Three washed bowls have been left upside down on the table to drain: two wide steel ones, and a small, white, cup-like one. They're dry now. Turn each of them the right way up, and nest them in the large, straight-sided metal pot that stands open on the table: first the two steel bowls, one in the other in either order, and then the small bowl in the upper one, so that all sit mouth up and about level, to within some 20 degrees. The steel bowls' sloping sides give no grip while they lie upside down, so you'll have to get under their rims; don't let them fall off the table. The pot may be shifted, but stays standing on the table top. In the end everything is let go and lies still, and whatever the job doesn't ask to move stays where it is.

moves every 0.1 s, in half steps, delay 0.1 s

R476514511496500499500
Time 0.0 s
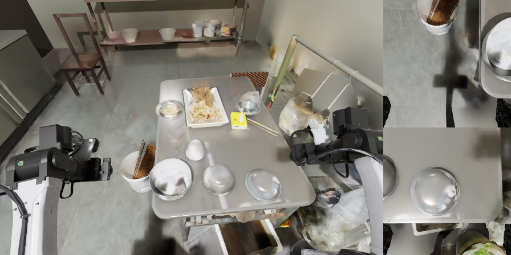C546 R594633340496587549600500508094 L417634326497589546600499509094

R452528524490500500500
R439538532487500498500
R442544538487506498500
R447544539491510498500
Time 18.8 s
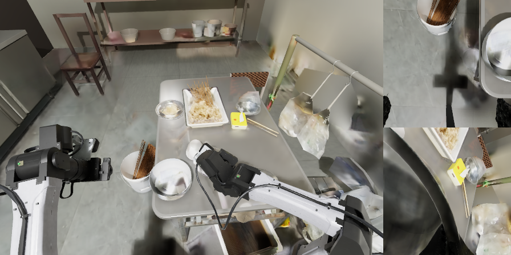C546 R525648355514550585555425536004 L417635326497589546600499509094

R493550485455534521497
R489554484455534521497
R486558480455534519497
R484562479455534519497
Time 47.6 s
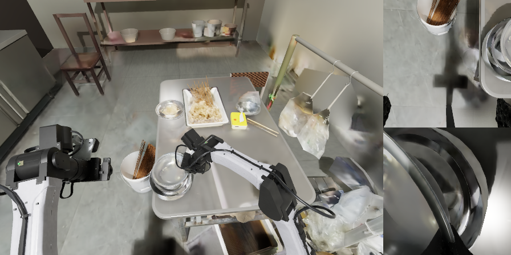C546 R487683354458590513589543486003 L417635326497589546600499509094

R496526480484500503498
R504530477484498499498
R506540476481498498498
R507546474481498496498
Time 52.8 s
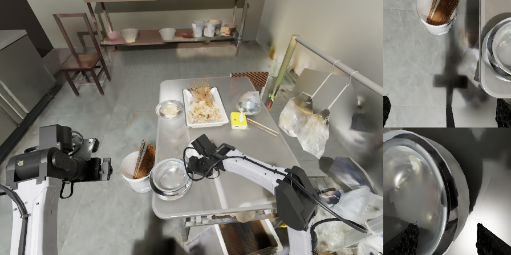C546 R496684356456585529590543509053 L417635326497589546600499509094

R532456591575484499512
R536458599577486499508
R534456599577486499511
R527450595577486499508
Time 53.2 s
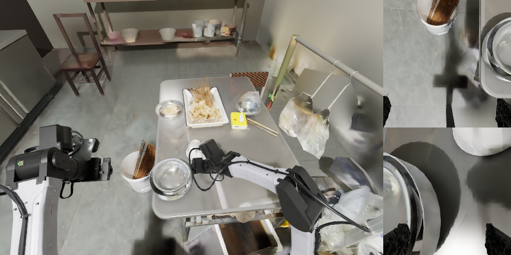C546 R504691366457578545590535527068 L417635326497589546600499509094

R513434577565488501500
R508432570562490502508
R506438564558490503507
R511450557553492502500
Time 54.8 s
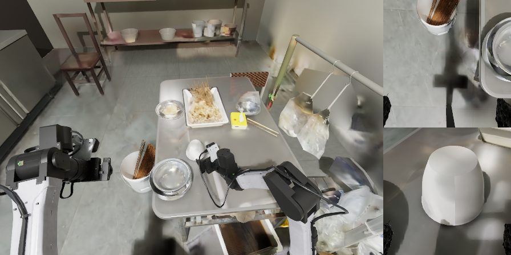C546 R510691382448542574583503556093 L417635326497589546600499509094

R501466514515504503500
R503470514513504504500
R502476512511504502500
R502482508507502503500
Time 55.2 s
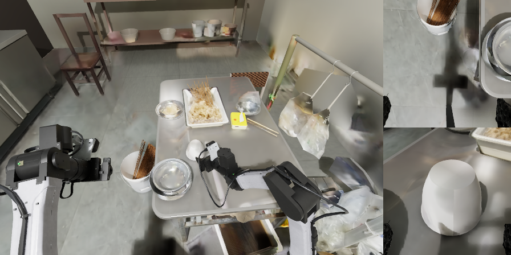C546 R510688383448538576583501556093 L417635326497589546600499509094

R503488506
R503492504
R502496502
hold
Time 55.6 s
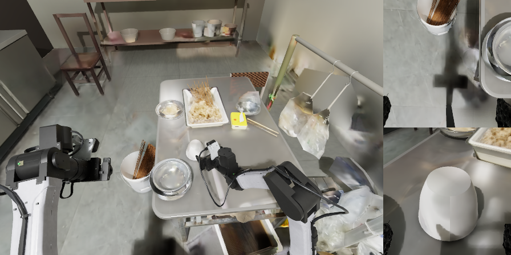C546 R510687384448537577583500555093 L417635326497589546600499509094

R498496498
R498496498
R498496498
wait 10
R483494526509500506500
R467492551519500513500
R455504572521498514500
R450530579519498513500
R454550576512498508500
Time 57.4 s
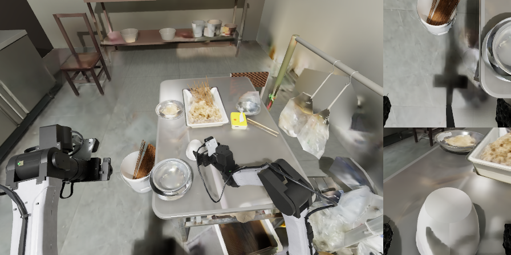C546 R505686392447527580583500556093 L417635326497589546600499509094

R456552576512498508500
R467544560507498505500
R478542543
R491534524500500500494
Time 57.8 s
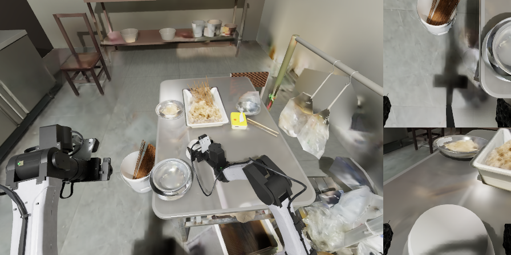C546 R498692402446523581583500556093 L417635326497589546600499509094

R497530517498500500494
R500530510498500498488
R500534508498498498488
R502534508498498498488
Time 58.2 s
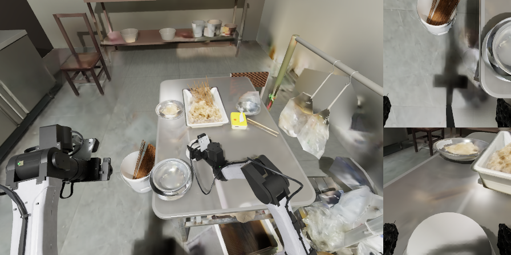C546 R498691403446522581583500556079 L417635326497589546600499509094

R502534508498498498488
R503530506498500498488
R501520504498500498490
R502520500495500497494
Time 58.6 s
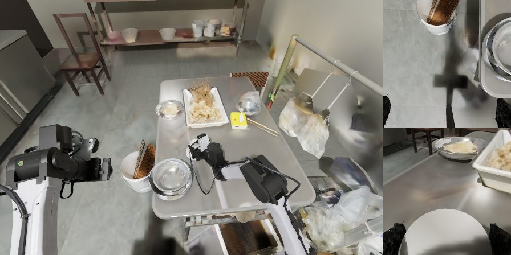C546 R498693404446521581583500555071 L417635326497589546600499509094

R502520498495500497494
R502490498498500498494
R502460498500500500504
R502432498502500502500
R504404497505500503500
R505400495491506504500
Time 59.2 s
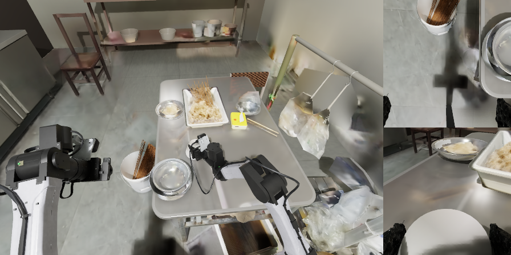C546 R498692404446522581583500555071 L417635326497589546600499509094

R507396493477512507500
R512394489467518509500
R517394484463524511500
R526394477464526513500
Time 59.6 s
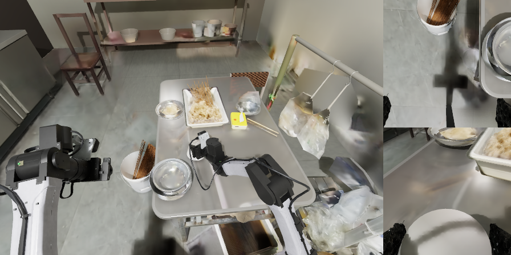C546 R500691403451539578586508550071 L417635326497589546600499509094

R531394473464528513500
R539396468464528513500
R542396463464530513500
R550400455464530513500
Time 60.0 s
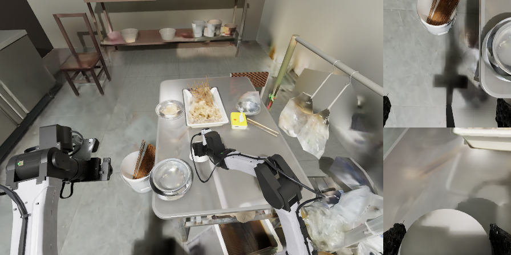C546 R505689398460558571591519536071 L417635326497589546600499509094

R558402454464530513500
R566406450463530511500
R569410448463530511500
R568416442462530512500
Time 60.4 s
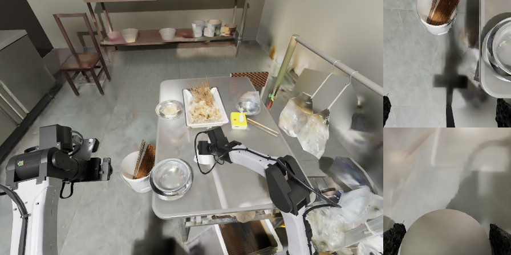C546 R514687392469573561595526517071 L417635326497589546600499509094

R567422436462528512500
R566426430460526512500
R565432428460524512500
R565434424458524512500
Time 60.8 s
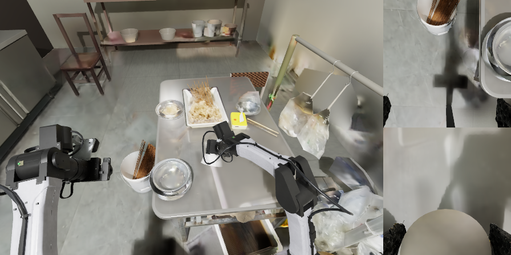C546 R525687385476586545596528497071 L417635326497589546600499509094

R564438422458524512500
R562442421458524512500
R559446419457524510500
R556450420457524510500
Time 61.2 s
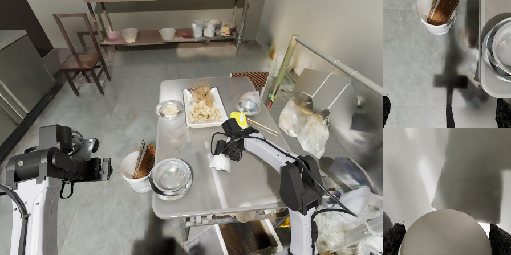C546 R536688377479594526594527477071 L417635326497589546600499509094

R552456421455522511500
R548466421453522509500
R544478422451522510500
R538496423447522508500
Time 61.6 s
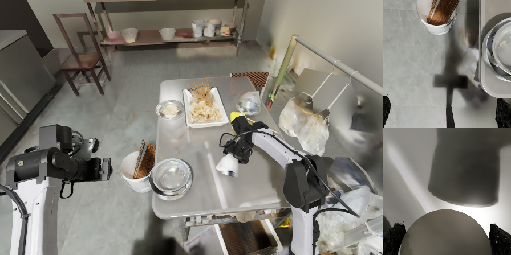C546 R545686372478597512589525462071 L417635326497589546600499509094

R534514422440522506500
R528524425438522506500
R523522428436522506500
R513516432438524506500
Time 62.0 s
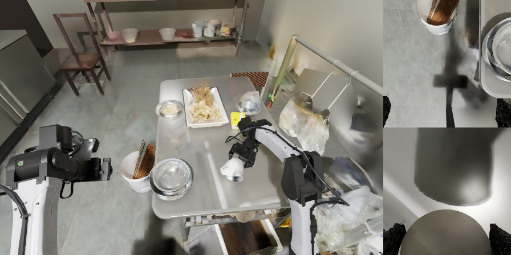C546 R550693367476597491584516447071 L417635326497589546600499509094

R506512438438524506500
R500498439450518506500
R497494442460512504500
R495488442470506502500
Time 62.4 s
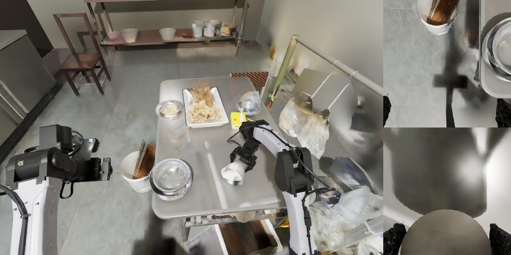C546 R552700366473593476578507438071 L417635326497589546600499509094

R494486450476504501500
R495490452476504501500
R495490454478504500500
R495492454478504500500
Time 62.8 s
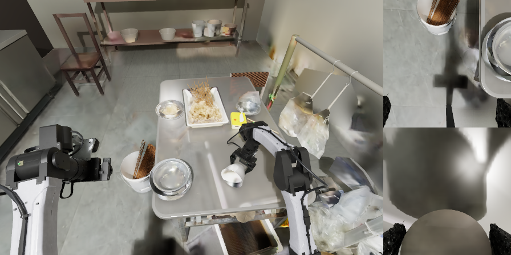C546 R552702365473593474578505438071 L417635326497589546600499509094

R495492456478504500500
R495494456480504500500
R495494456480502500500
R494488458482502502500
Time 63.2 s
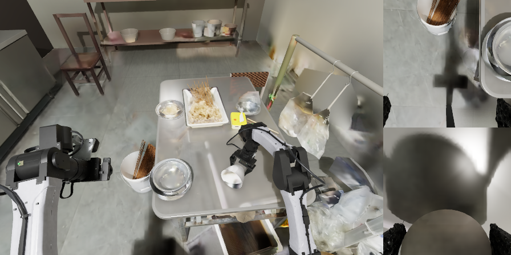C546 R552703364473592472578504437071 L417635326497589546600499509094

R494486458482502502500
R494484458482502502500
R494484458482502502500
R494484458482502502500
R496484458482502500500
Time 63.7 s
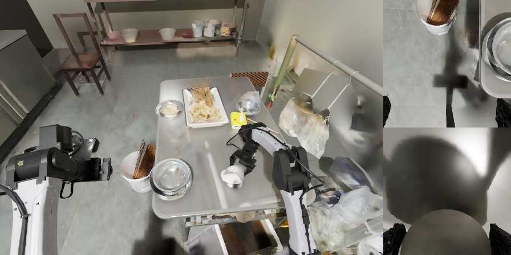C546 R552704364472592472578504437071 L417635326497589546600499509094

R498484460484502499500
R502484467485502499500
R502486477490500500500
R502484487
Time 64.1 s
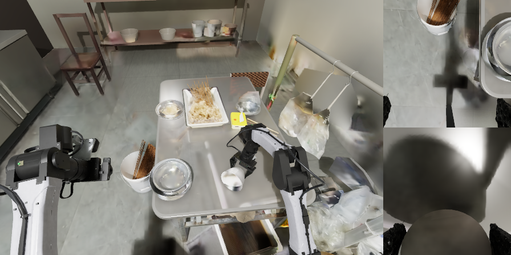C546 R552703360472590466577499436071 L417635326497589546600499509094

R501488496
R500490502
R499492504
R499492506
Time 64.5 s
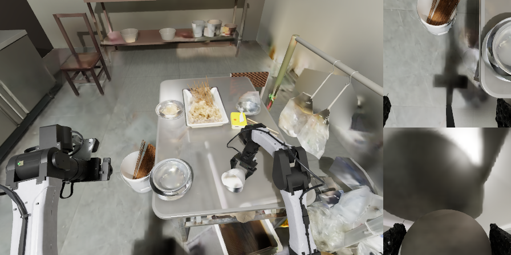C546 R552703359472589463577497436071 L417635326497589546600499509094

R500492508
R499492506
R499492506
R499492506
R499492506
R499494506
R499494504
R500496502
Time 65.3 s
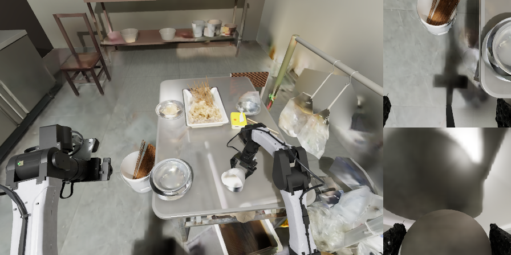C546 R552702359472589464577498436071 L417635326497589546600499509094

hold
hold
hold
hold
hold
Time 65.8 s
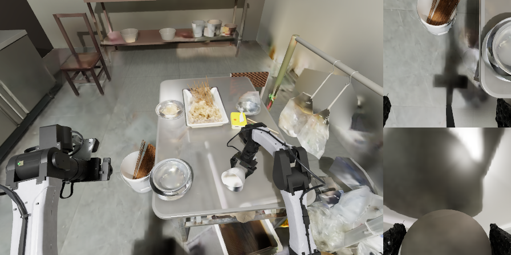C546 R552702359472589465577499436071 L417635326497589546600499509094

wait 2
R500512500500500498490
R500520500
R500520500500502498525
R500520500500502498525
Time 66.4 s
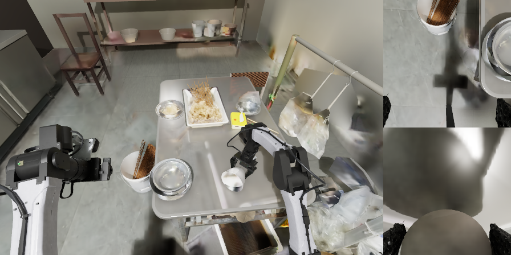C546 R552702359472589465577499436077 L417635326497589546600499509094

R500520500500502498517
R500520500
R500520502
R501518504
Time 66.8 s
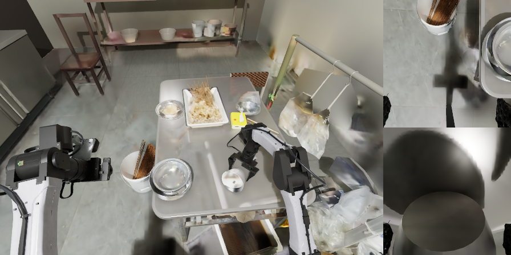C546 R552702359472589464577498436094 L417635326497589546600499509094

R505474513509500496500
R511434516515500493500
R509390513528502484500
R507356507539502478500
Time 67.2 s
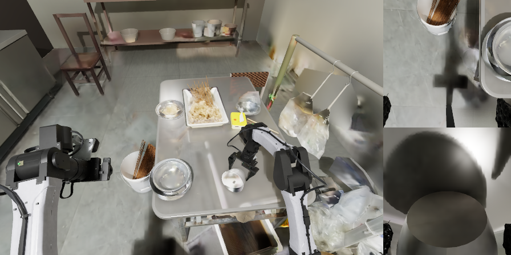C546 R552698361472591470576503436094 L417635326497589546600499509094

R507366495543498469496
R508396488539494462500
R513436483536492456492
R520466480532494453494
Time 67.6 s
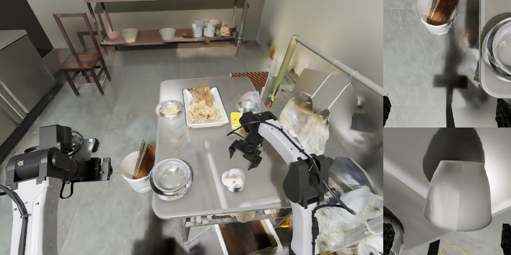C546 R549675359483598493580509440088 L417635326497589546600499509094

R520476480535494452492
R518468488546494454495
R515466491552494455492
R511466492555494457494
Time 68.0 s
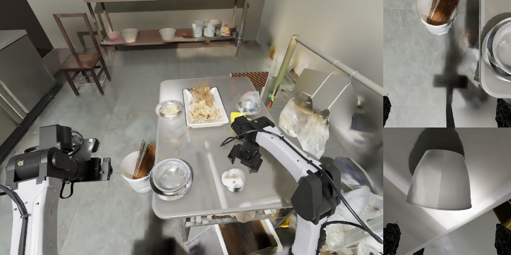C546 R549672350503600507585501448078 L417635326497589546600499509094

R509476494555496459492
R509482494557496458495
R507490495557496458492
R505492495559496460495
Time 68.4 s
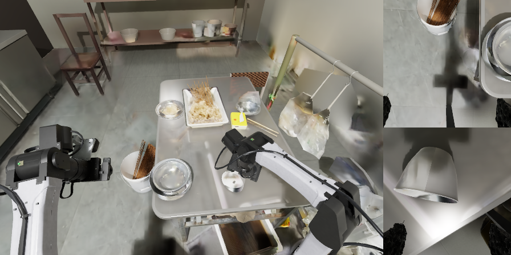C546 R549670342520594528589495455068 L417635326497589546600499509094

R504500497561496459492
R504504497564498461495
R502512502564498463492
R501516504566498465495
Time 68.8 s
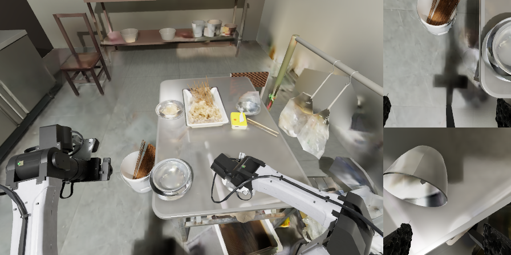C546 R548675334534581548591486461058 L417635326497589546600499509094

R500524510565496467492
R497524515564496471494
R496518521555498477500
R493518526547500481495
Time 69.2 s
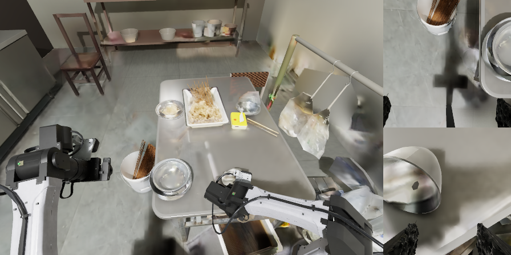C546 R549682331541563566591481462050 L417635326497589546600499509094

R495520525540500484495
R496518523536500485500
R496514519532498486500
R494510520528498486500
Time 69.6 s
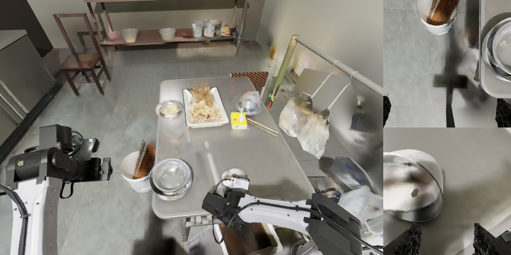C546 R549686332543554572590481461046 L417635326497589546600499509094

R495510517526498485500
R497510515524498485500
R498512513523498483500
R498510513522498486500
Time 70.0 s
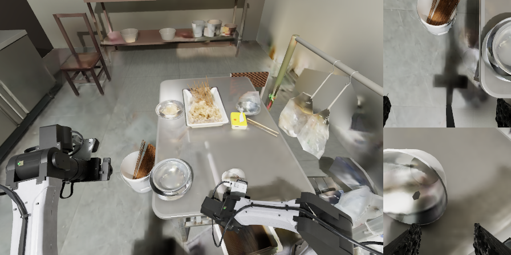C546 R548689332544549576590480461046 L417635326497589546600499509094

R498504513518498488500
R498498513516498489500
R498496513514498489500
R500496510514498489500
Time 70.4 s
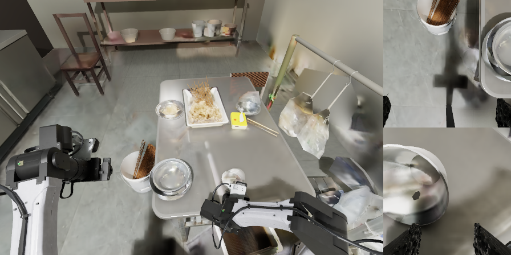C546 R548690333544547577590481460046 L417635326497589546600499509094

R500496510514498489500
R500496510514498487500
R500496510512500489500
R502494508509500492500
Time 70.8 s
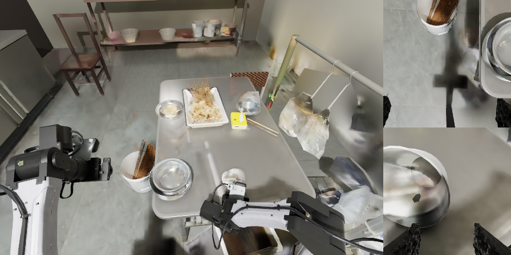C546 R548691333545542578589478460046 L417635326497589546600499509094

R499492506506500497500
R499492504
R498496502
hold
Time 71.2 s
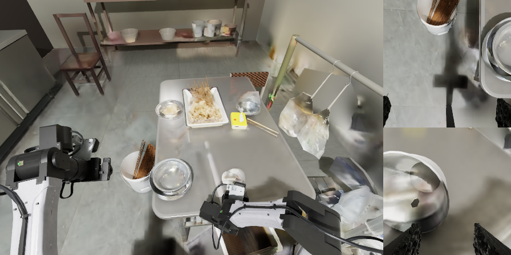C546 R549690334546539580589478460046 L417635326497589546600499509094

hold
hold
R502496520501498506500
R504494540504496509500
R515500546504494507500
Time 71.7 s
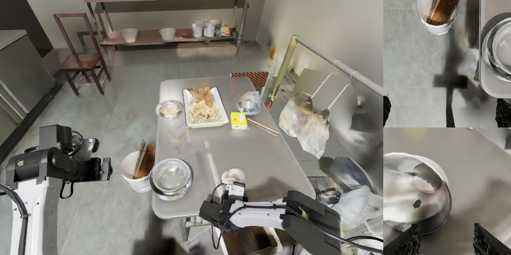C546 R548690336545539580589479460046 L417635326497589546600499509094

R523502544503496506500
R514506540501494506500
R506510540500492508500
R507514537497492507495
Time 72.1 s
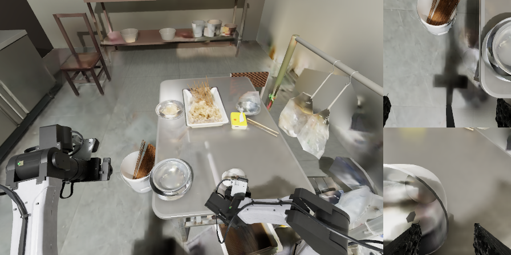C546 R553692342545538581589479460046 L417635326497589546600499509094

R507518537495492507495
R510520531493494505487
R513524526493496504489
R507522515492496502464
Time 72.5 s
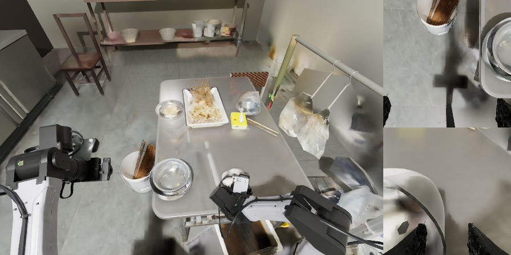C546 R556694346545540580589478461031 L417635326497589546600499509094

R502518508494496503469
R496516503494494503489
R498514502496496503500
R498514502496496503500
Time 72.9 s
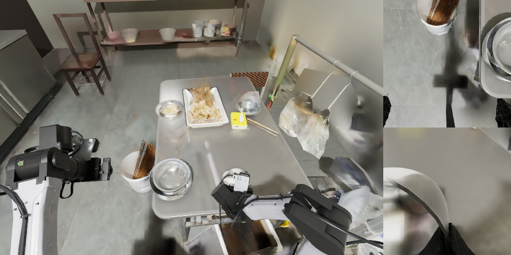C546 R556695347544540580590477462005 L417635326497589546600499509094

R498514502494498503500
R498468502497498505496
R496420503497498507496
R494422503499498506496
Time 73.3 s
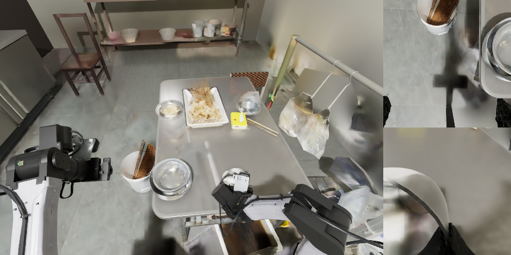C546 R557694347544542580590476463005 L417635326497589546600499509094

R493430505503500506496
R495454507505502503496
R499470504
R497468507507502503496
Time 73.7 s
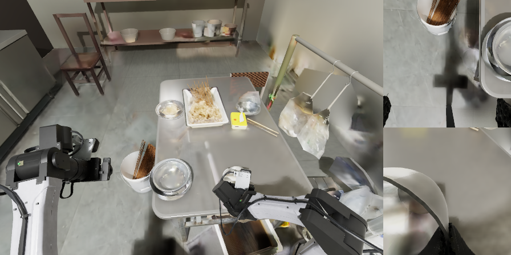C546 R556690346542544579591476465005 L417635326497589546600499509094

R496464509509502504496
R496466509509502506496
R497470507509502504496
R501478506507502503496
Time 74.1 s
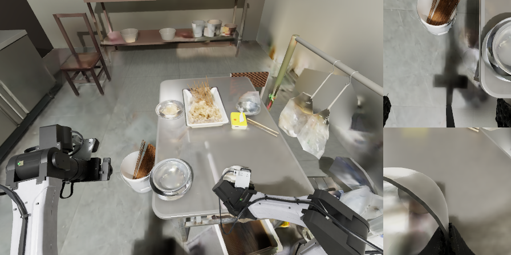C546 R555687347541544580591479465005 L417635326497589546600499509094

R503490504
R504496501
R504496499
hold
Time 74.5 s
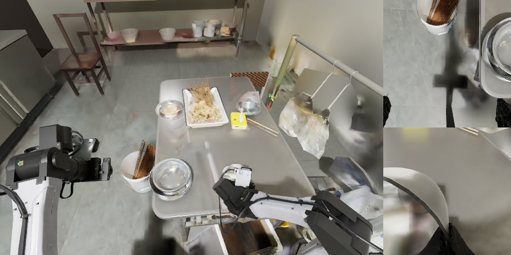C546 R556686348542543580591480464005 L417635326497589546600499509094

hold
hold
hold
hold
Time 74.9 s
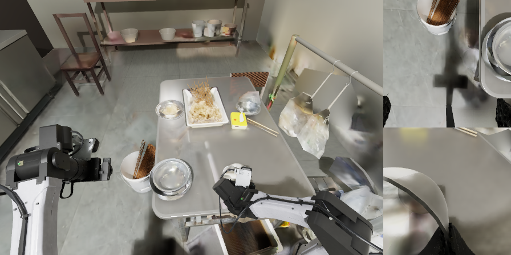C546 R556685348542542580591480463005 L417635326497589546600499509094

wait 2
R490482500492500512496
R482462502483498526496
R456446505472496536496
R435446503463496542496
R419470493458492535496
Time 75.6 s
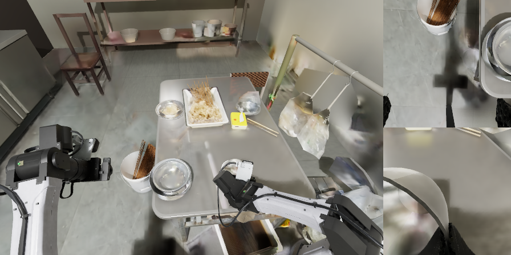C546 R550674351535551578593490465005 L417635326497589546600499509094

R417496482452490528496
R418518475451490520496
R413528474451490518496
R405524474455490521496
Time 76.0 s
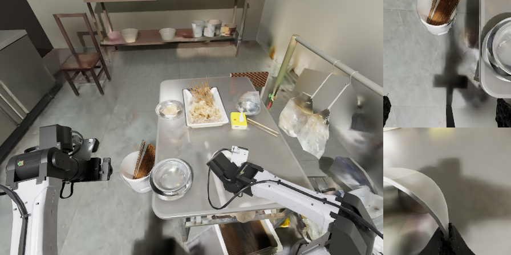C546 R539666352525566571595499468005 L417635326497589546600499509094

R401516475458492523496
R426522476465494517496
R426526476465496517496
R420530475463496518496
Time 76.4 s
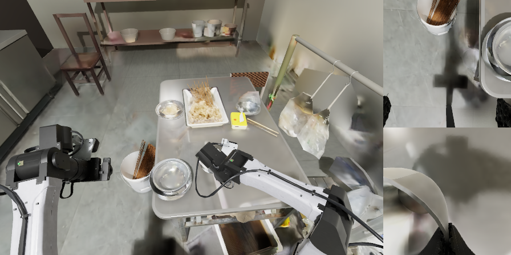C546 R528662351516575564595505471005 L417635326497589546600499509094

R400524481463494521496
R417528480469494516496
R417534473467494517496
R413538472463494518496
